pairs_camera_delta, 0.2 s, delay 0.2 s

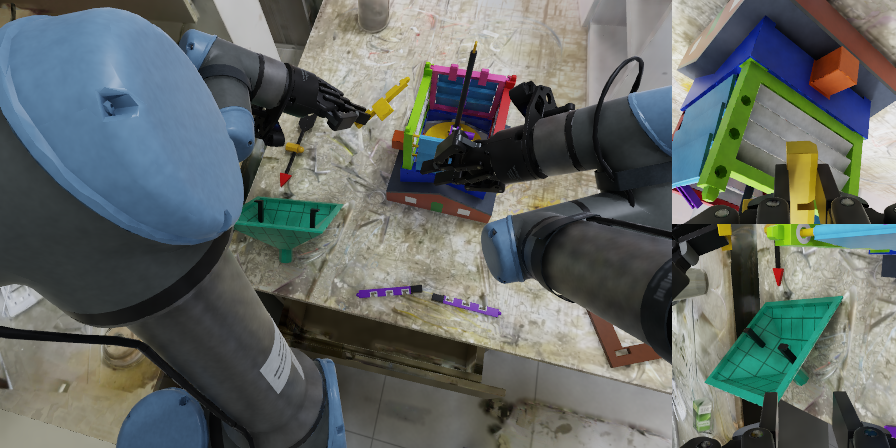R 156 -81 695, -65 9 76, 71 44 55, 30. L 44 -198 796, 80 13 58, -33 -72 61, 16. Camera 885, -13 -40 -91

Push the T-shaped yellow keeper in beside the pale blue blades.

R: position x=+0 y=+0 z=+0 grip=-1 | L: position x=+9 y=+18 z=-19 rotation rx=+1.9 ry=+4.4 rz=+3.4 grip=-15
